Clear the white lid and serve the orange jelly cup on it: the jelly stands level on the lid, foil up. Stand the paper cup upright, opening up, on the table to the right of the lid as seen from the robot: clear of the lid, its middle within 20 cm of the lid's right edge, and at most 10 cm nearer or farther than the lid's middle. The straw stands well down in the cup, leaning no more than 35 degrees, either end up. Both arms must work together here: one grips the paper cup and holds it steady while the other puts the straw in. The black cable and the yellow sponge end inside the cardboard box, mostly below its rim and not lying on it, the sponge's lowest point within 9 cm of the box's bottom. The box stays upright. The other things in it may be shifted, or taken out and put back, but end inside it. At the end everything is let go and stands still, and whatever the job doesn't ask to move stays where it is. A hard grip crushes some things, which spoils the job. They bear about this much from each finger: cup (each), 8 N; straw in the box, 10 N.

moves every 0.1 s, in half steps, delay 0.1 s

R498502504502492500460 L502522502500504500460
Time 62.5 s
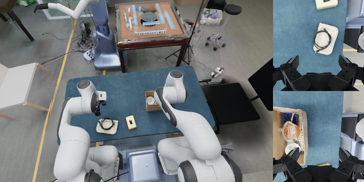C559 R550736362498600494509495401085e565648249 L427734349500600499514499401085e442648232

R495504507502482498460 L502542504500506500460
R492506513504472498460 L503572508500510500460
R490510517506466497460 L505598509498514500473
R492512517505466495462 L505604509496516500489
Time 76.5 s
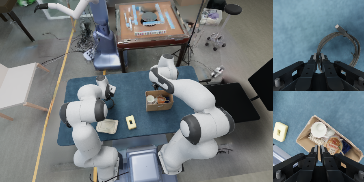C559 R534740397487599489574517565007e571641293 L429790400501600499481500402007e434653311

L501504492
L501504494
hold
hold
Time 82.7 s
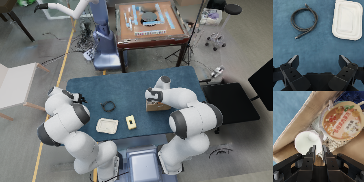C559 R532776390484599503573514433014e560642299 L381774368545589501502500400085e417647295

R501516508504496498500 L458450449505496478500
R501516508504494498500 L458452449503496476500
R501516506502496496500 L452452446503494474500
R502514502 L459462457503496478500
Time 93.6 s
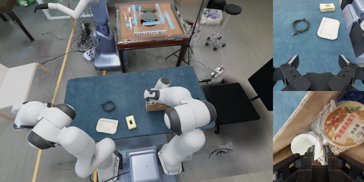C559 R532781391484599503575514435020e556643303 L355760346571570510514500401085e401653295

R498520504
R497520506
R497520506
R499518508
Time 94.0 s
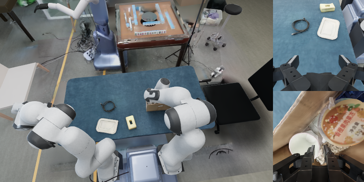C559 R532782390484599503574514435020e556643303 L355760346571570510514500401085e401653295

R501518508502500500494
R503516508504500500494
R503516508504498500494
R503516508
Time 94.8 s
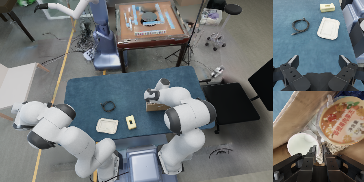C559 R532783389483599502575514435013e555643304 L355760346571570510514500401085e401653295

R503512510
R501510508
R499506506
R498502504
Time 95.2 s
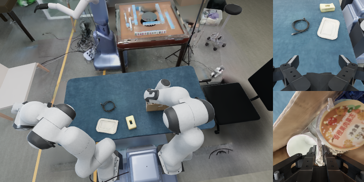C559 R532784390483599504575515436013e554643305 L355760346571570510514500401085e401653295

R498502502
hold
hold
hold
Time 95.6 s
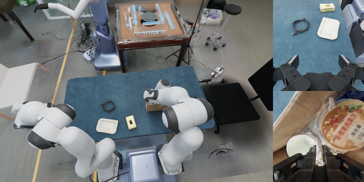C559 R532785390484599504575515436013e554643305 L355760346571570510514500401085e401653295

hold
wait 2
R500498502
R498500504
R496506504
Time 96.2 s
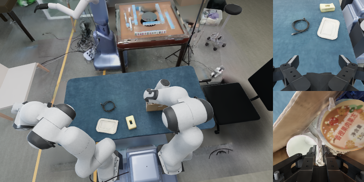C559 R532785390484599504575515435013e553643306 L355760346571570510514500401085e401653295

R494510503
R496510504
R498508502
R500504502500500500493
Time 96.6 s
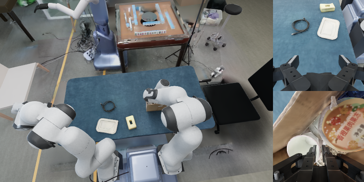C559 R531786391483599504575515435013e552644306 L355760346571570510514500401085e401653295

R500502502500500500493
R500500502500500500494
hold
hold
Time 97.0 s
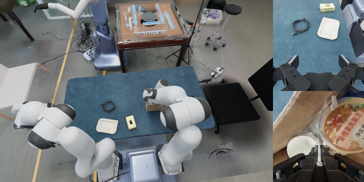C559 R531786391483599504575515435006e552644307 L355760346571570510514500401085e401653295

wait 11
R502500500500500500505
R502500500500500500505
R502500500500500500505
hold
hold
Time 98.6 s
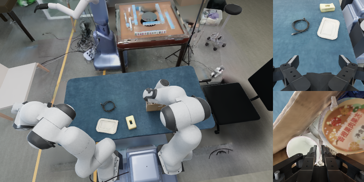C559 R531786391483599504575515435012e552644307 L355760346571570510514500401085e401653295

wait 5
R500498498500500500494
R500498498500500500494
R500498498500500500495
hold
hold
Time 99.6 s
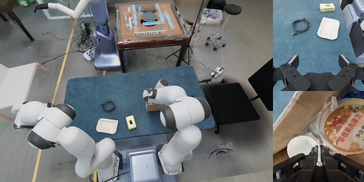C559 R531786391483599504575515435006e552644307 L355760346571570510514500401085e401653295

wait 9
R500492498
R500486498
R502474496
R502462496502502502494
R500452496503502506514
R501446494505502509500
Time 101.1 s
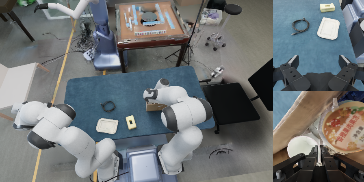C559 R532783391484599504575515436004e554643305 L355760346571570510514500401085e401653295

R501456492503502508500
R501470490501504506494
R499484490500502504486
R499494492500502500487
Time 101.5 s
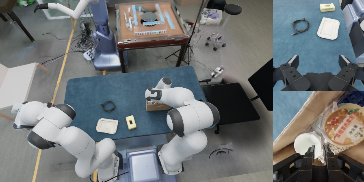C559 R532778391480598506575519436006e558642301 L355760346571570510514500401085e401653295

R499498492
R499498494
R498498496
R498496498
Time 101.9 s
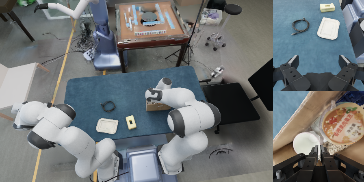C559 R532778390481598506574518436006e559642300 L355760346571570510514500401085e401653295

R498496500
hold
hold
hold
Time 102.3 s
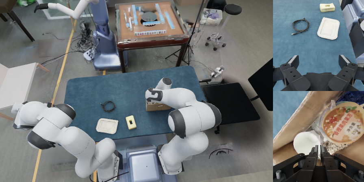C559 R532778390481598506574518435006e560642300 L355760346571570510514500401085e401653295

hold
hold
R500504502498500500514
R502508502498500498512
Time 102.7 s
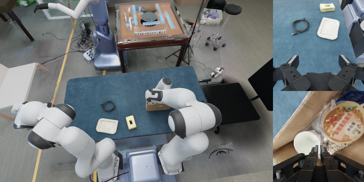C559 R532778390481598506574518436007e560642300 L355760346571570510514500401085e401653295

R502510504496500496511
R502512504495500493500
R502518504495500495500
R499522506
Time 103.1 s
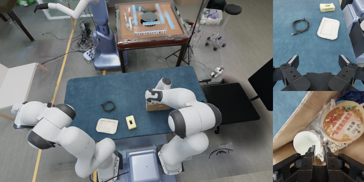C559 R532778390482598505574517435018e559642300 L355760346571570510514500401085e401653295

R501530508
R499534510
R499532512
R496532514
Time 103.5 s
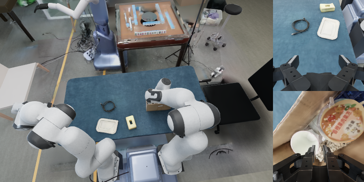C559 R532780389483598503574515435018e558642301 L355760346571570510514500401085e401653295

R494530517
R494528519
R496532520
R496536518
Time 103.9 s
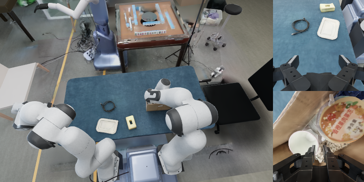C559 R532782389482598503574515435018e557642303 L355760346571570510514500401085e401653295

R498534516
R500532514
R500528514
R501526512500498498488
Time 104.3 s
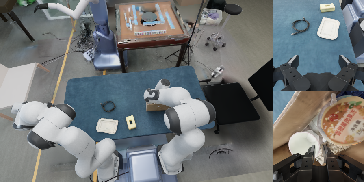C559 R531783389482598503574515435018e555643304 L355760346571570510514500401085e401653295

R501524512500498498488
R501524512500500498489
R501520512
R499520510
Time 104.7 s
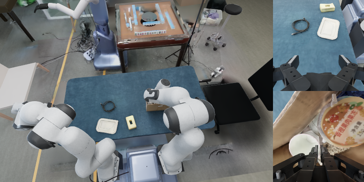C559 R531784390482598503574516435006e555643304 L355760346571570510514500401085e401653295

R499520510
R499520510
R499518508
R497518508
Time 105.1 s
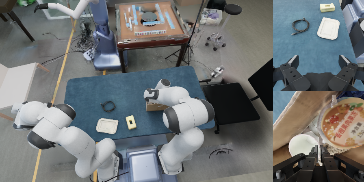C559 R532784390482598503574516435006e554643305 L355760346571570510514500401085e401653295

R497518508
R497516506
R497514506
R497514506
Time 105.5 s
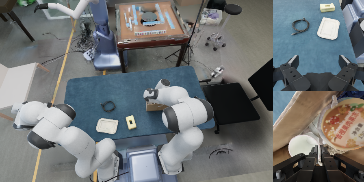C559 R532785390483598503574515435006e554643305 L355760346571570510514500401085e401653295

R498512504
R498512504
R498510504
R498510504
R498510504
R498510504
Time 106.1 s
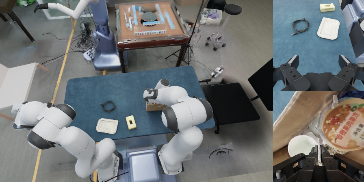C559 R532785390483598503574515435006e553644306 L355760346571570510514500401085e401653295

R498508504
R498508504
R498508502
R498506502
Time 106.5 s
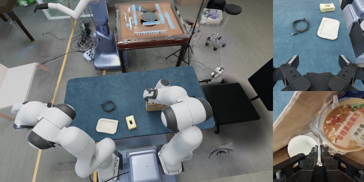C559 R531786391483599503574515435006e553644306 L355760346571570510514500401085e401653295

R498506502
R498506502
R498506502
R498504502
R498504502
R500504502
R500504502
R500504502
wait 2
R500502500
R500500498
R500496496498500500494
R501492494496500500514
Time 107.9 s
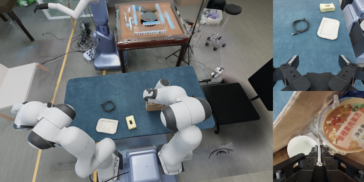C559 R531786391483599503574515435005e552644307 L355760346571570510514500401085e401653295

R501486492
R503480490
R503470488496500500492
R505458489498500500486
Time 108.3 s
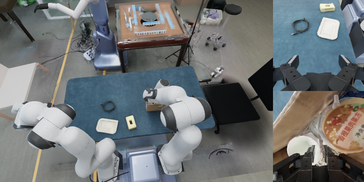C559 R531786391484599503575514435012e552644306 L355760346571570510514500401085e401653295

R508446487498500502487
R508434485
R510430483
R512426483497502506500
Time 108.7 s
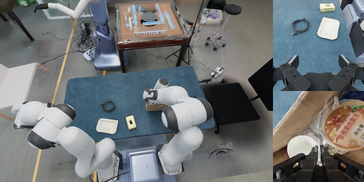C559 R531783391485599503576513436005e554643305 L355760346571570510514500401085e401653295

R512438483
R512450483
R512462483
R514470482
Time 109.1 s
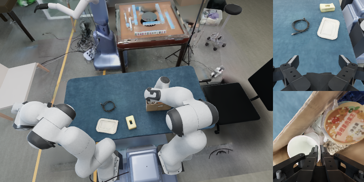C559 R531779391484599503575514436005e558642301 L355760346571570510514500401085e401653295

R514472482
R512472485
R505474491
R499478494
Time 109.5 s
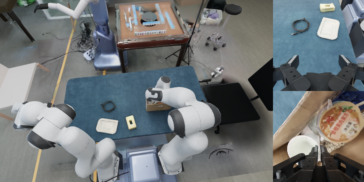C559 R533777389484599501574513434005e560642299 L355760346571570510514500401085e401653295

R496484498
R496494500
hold
R500506504
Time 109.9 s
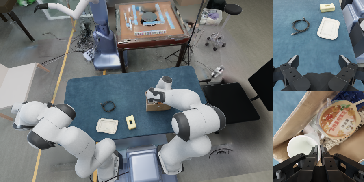C559 R533774388482598502574515435005e563641296 L355760346571570510514500401085e401653295

R502506504
R501506506
R501506506
R501506506
R501506506
R501506506
R499504506
R499502508
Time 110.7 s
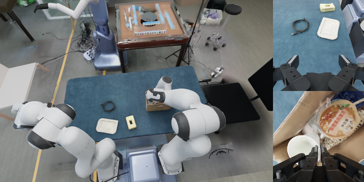C559 R533775388483599501575514435005e563641297 L355760346571570510514500401085e401653295

R497500508
R497498506
R498498504
hold
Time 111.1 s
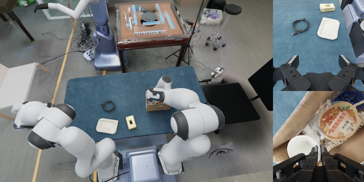C559 R533775389483599502575514435005e562641298 L355760346571570510514500401085e401653295

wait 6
R500486498
R500472496
R502442496
R505412493
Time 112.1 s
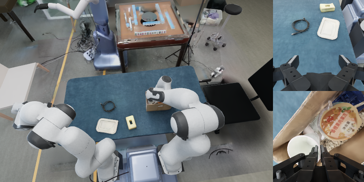C559 R533774389484599502575513436005e563641296 L355760346571570510514500401085e401653295

R505376489
R510350487
R502338482502500504494
R495338477502496502514
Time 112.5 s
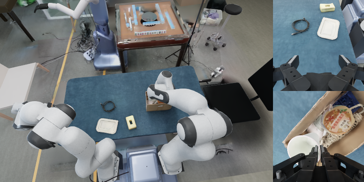C559 R532757390484599501576513436005e569641288 L355760346571570510514500401085e401653295

R468380466502488500500
R444424459500480498500
R433462456500476496493
R425488455499474494486
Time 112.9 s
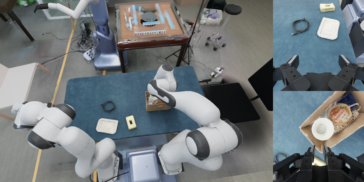C559 R525741386483598502581515443018e574641279 L355760346571570510514500401085e401653295

R420496457498472496487
R422498457498472496500
R422504459498472496500
R422512461498472496500
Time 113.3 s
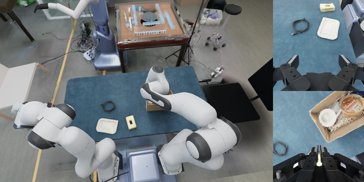C559 R511741380485599501588514455005e573641279 L355760346571570510514500401085e401653295

R422516463498474498494
R421526467498476498514
R419532470500478500500
R416534474500480502500
